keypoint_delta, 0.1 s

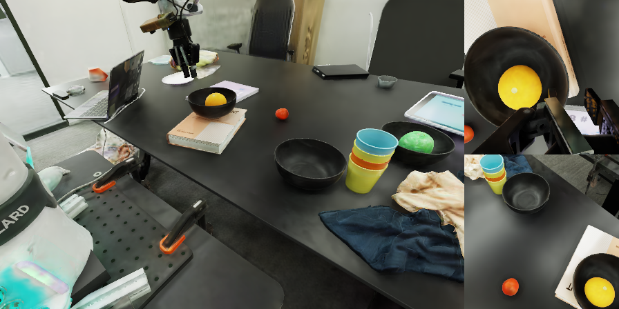R -151 236 808, 15 98 -14, -74 21 64, 35. Camera 405, -1 59 81, 100 2 0

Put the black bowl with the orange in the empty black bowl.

R501503501497501502504499497
